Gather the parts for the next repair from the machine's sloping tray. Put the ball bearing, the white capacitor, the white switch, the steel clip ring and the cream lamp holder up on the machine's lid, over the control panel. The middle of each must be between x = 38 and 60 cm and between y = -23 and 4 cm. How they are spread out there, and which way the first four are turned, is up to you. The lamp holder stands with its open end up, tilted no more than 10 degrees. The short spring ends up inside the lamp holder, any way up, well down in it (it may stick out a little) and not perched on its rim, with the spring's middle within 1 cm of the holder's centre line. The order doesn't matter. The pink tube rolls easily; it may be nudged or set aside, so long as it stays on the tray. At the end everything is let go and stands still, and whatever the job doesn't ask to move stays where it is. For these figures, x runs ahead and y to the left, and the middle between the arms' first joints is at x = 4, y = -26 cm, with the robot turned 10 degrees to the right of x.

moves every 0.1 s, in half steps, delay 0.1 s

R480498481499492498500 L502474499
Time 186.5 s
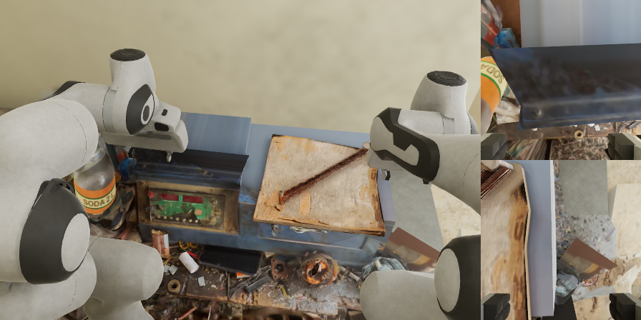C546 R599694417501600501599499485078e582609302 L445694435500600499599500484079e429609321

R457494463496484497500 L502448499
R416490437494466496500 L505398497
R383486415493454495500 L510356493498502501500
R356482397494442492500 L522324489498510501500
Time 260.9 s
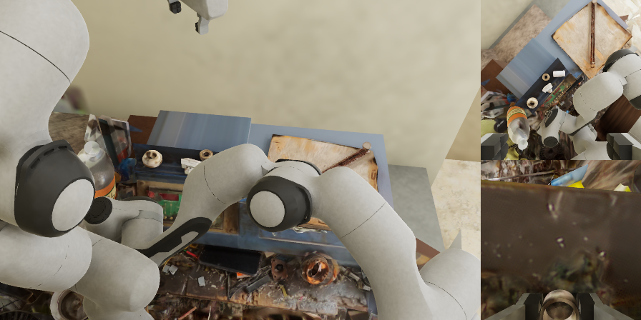C546 R421771412502598520400501505027e524666384 L478598427500600500558500419077e429603340

hold
hold
hold
hold
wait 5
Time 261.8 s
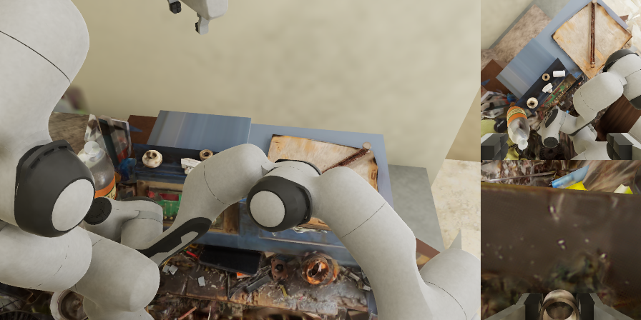C546 R421771412502598520400501505027e525666384 L478598427500600500558500419077e429603340

R500484491492500502500
R505466482483500502500
R511440477477500502500
R522418476472500502500
R554390483482500500500
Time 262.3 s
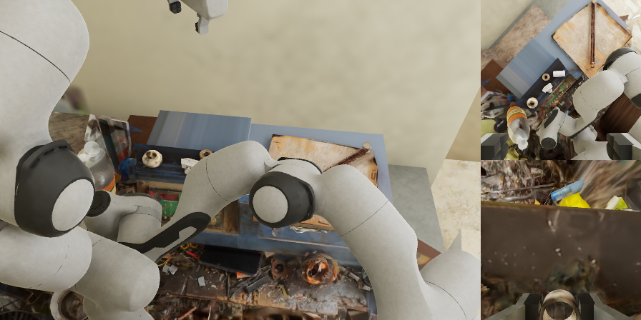C546 R420765409501600510400501507027e527662385 L478598427500600500558500419077e429603340

R583368488495502498500
R609350491506502495500
R628340489512504492500
R636334496512506492500
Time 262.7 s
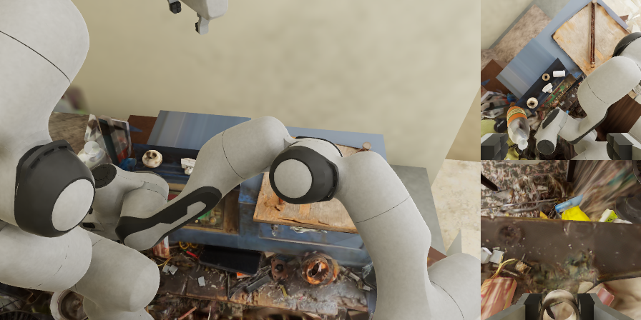C546 R428745409501600507400500507027e537648386 L478598427500600500558500419077e429603340

R638332504511506495500
R630334523508504498500
R620338541506500499500
R597346571503496501500
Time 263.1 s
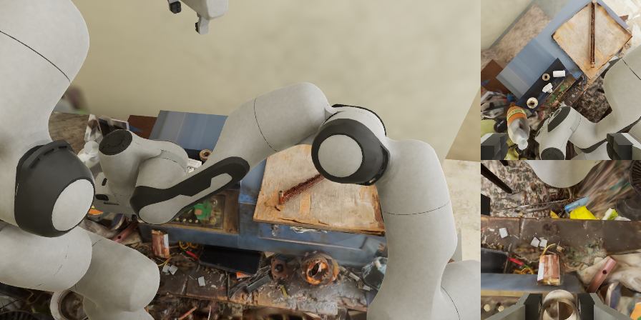C546 R443718412501600509400500509027e552628382 L478598427500600500558500419077e429603340

R574356591499494503500
R562388608497494504500e548464479
R554418620494494505500e533486499
R549458632494496505500
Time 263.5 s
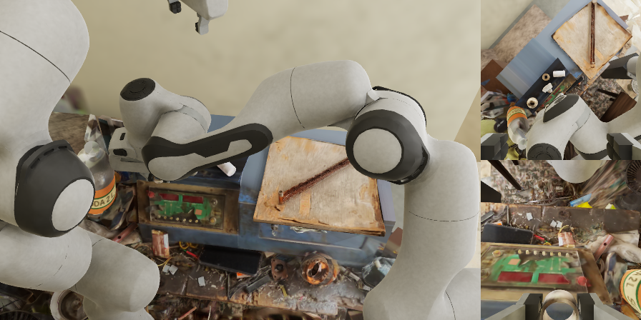C546 R453698426499600508400499507027e561620378 L478598427500600500558500419077e429603340

R544488641495496504500
R533518622495498504500
R520538599495498504500
R515552557495498504500
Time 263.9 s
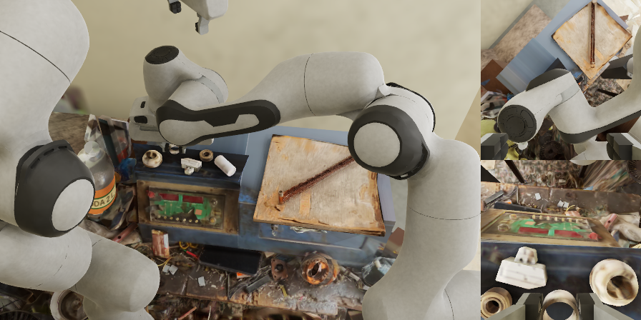C546 R460696443498600506400497505027e564621381 L478598427500600500558500419077e429603340

R514556524
R508544512
R504534507
R501522511
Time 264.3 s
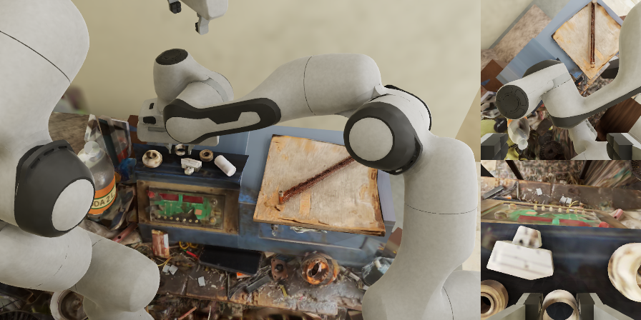C546 R462702447497600502400497505027e564624385 L478598427500600500558500419077e429603340

R500514513505500502500
R497512517505500502500
R496512520505500502500
R496510520505500502500
R496510520507500501500
R496510520507500501500
R496510520507500501500
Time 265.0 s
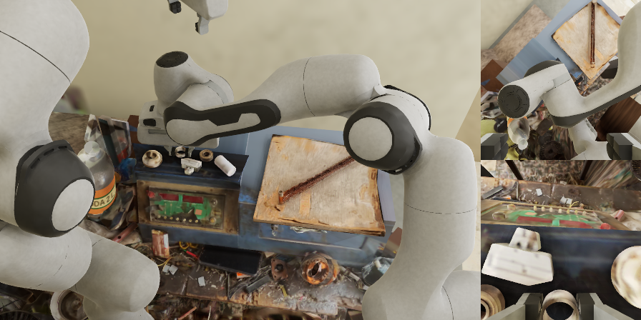C546 R462703446497600502400497505027e564625385 L478598427500600500558500419077e429603340

R495510518505500502500
R494508514
R494506510
R495502504
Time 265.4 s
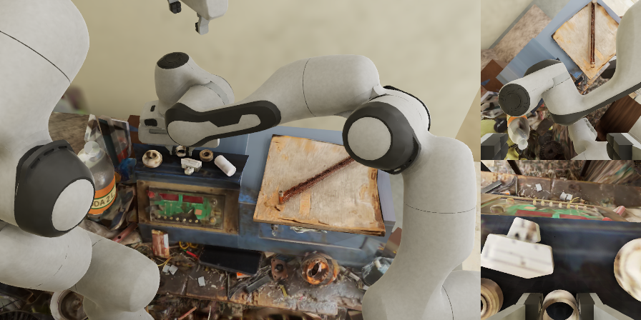C546 R462704448496600504400496504027e564625386 L478598427500600500558500419077e429603340

hold
hold
hold
hold
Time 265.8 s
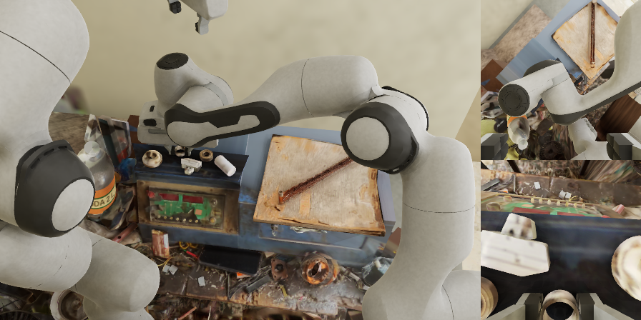C546 R461704449496600504400496504026e564626386 L478598427500600500558500419077e429603340

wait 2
R502500499500502500517
R502500499500502500517
R502500499500502500512
hold
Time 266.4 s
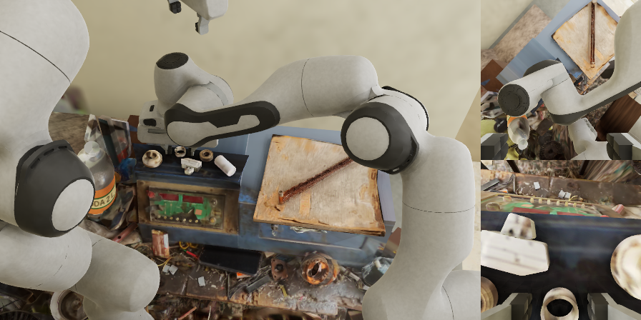C546 R461704449496600504400496505044e564626386 L478598427500600500558500419077e429603340

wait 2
R498482501
R494464505
R502450486502502499500
R512442461504504498500
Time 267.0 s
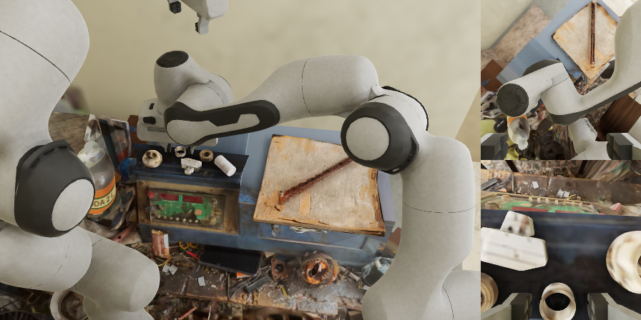C546 R460702450495600506400495506044e564625385 L478598427500600500558500419077e429603340

R507456423507510496500
R503472392512516497500
R497504366515524495495
R492528352520528495495
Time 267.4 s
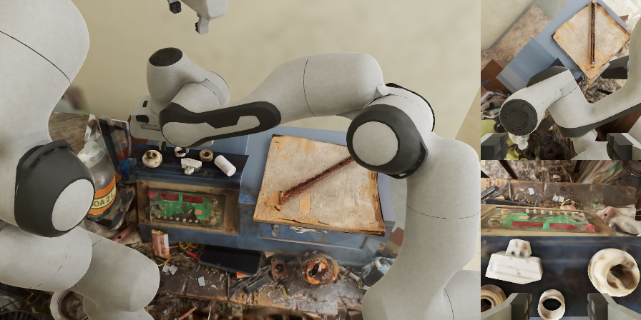C546 R458697442495599510401494511042e564621380 L478598427500600500558500419077e429603340

R490566362522528496500
R491596377524526495500
R489628401522524496500
R487648419521524497500
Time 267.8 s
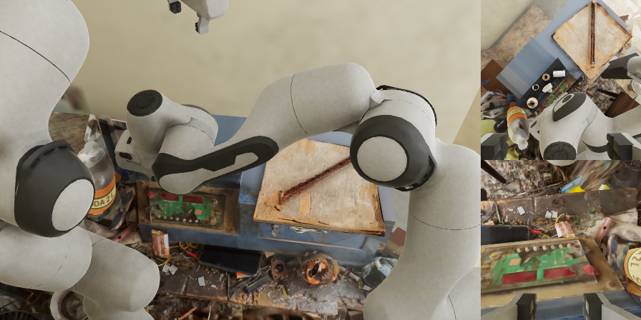C546 R453708419500598522403494525036e559618373 L478598427500600500558500419077e429603340

R467658438516522497500
R446666453510520497500
R435668463504518500500
R430670472501516502500
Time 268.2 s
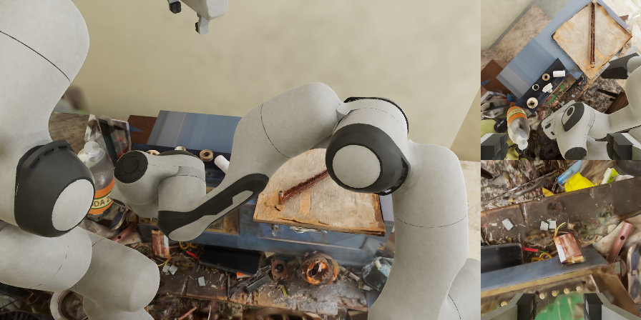C546 R449731409505595530406494535036e549625375 L478598427500600500558500419077e429603340

R432660480498514501500
R435650485498514501500
R442624491498512501500
R448602494499510503500
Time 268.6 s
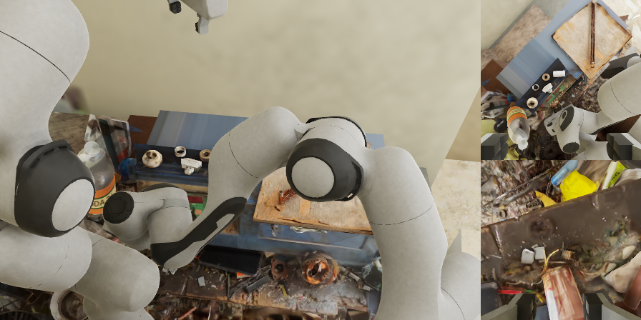C546 R441753405508595529409495541036e537638380 L478598427500600500558500419077e429603340

R464570495499508503500
R480548496499506503500
R488526499
R492512502
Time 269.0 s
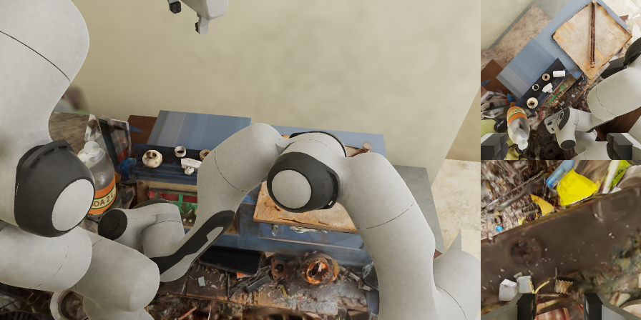C546 R438763403508596528410495544036e532646381 L478598427500600500558500419077e429603340

R491504504
R493502504
R495504503
R496506500
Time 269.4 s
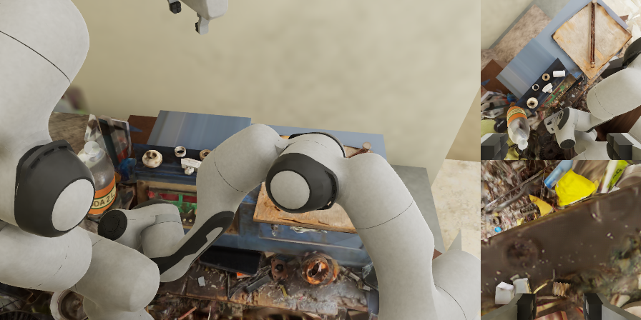C546 R438763404508596528411494545036e532647381 L478598427500600500558500419077e429603340

R497504499
hold
hold
hold
